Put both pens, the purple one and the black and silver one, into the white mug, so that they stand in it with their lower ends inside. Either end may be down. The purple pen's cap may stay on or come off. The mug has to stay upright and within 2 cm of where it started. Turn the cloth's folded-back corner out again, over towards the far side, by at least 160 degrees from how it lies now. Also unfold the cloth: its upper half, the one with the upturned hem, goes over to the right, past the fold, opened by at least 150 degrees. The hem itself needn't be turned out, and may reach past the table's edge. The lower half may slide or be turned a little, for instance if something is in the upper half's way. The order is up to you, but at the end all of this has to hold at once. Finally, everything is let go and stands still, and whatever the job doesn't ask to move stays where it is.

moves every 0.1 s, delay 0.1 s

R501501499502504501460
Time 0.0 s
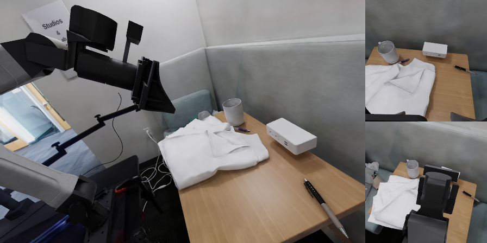C528 R482531341569567525534501406074

R502502498504507503460
R506506496507513504467
R509509494509517506489
R514517490510521508507
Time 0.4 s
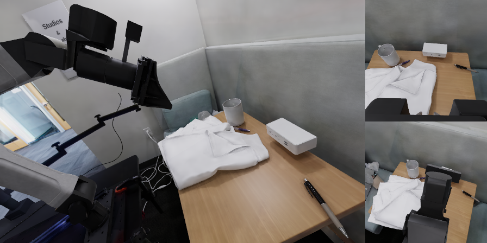C528 R482531341570567525530504405019

R519522487511523509500
R523527485511524510500
R524531483511523510500
R527534482511522510500
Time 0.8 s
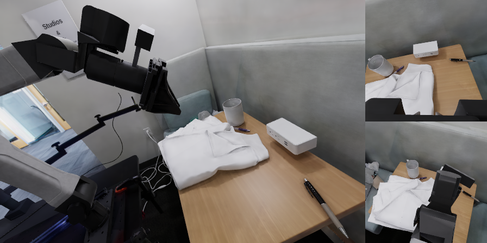C528 R489535337570569517506518402025

R527537481511522510500
R519532487508516509500
R518533487508515508500
R522533486509515508500
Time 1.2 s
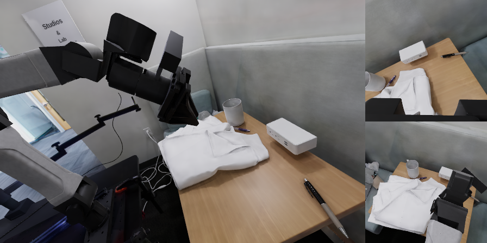C528 R497542332568573510486526405025

R520534485508515508500
R521537485508515509500
R524534485509515507500
R524532484509514507500
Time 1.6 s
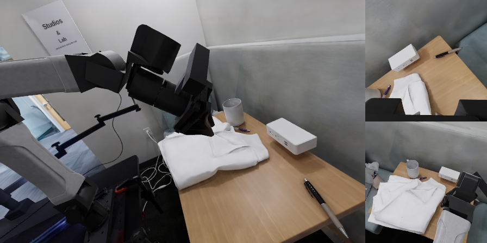C528 R505551327566575505469533411025

R524534484509514508500
R526534486510514507500
R526533487510514506500
R525536486510514507500
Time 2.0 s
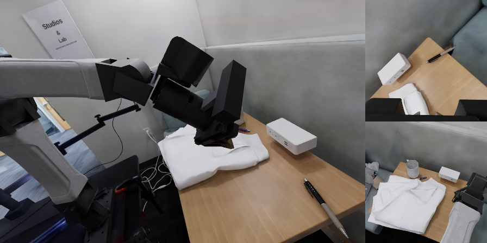C528 R512558321562578501455536418025

R525537485510515507500
R525535486510514507500
R525536486510515507500
R525537485511515507500
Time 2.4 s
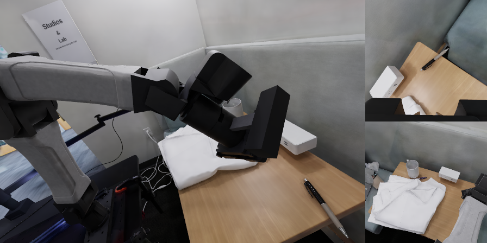C528 R523568315558581497440540431025

R522536487510514507500
R521538486511515508500
R522540486512516508500
R518536489511514508500
